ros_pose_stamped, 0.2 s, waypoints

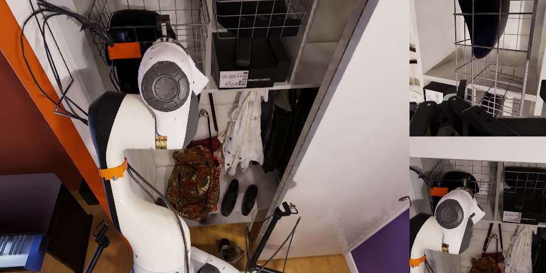R 375 82 1335, 92 9 -38, 38 3 92, 86. Camera -241 8 1720, 64 -2 -77, -3 -100 0
pose: {position: {x: 0.3747, y: 0.0815, z: 1.3346}, orientation: {x: 0.560, y: 0.614, z: 0.412, w: 0.373}}
gripper: {position: 0.0862}

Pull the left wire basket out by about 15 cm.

pose: {position: {x: 0.3769, y: 0.0839, z: 1.3338}, orientation: {x: 0.549, y: 0.626, z: 0.416, w: 0.366}}
